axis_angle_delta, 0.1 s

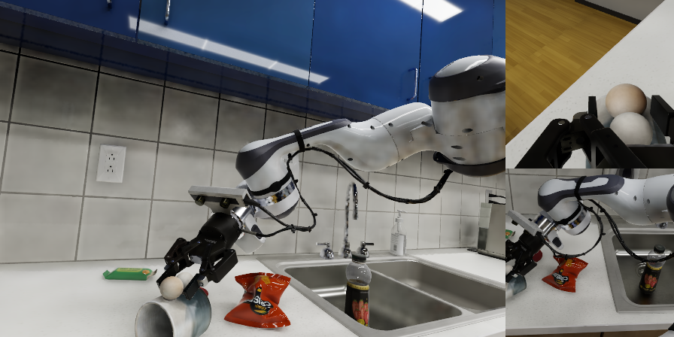R 473 364 106, -55 65 -52, 77 64 -1, 56. Camera 31 434 291, 92 -40 6, -40 -91 9

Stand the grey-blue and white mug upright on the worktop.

position: 0.2 -0.2 -0.2; rotation: -0.76 -0.65 -0.03 15.0
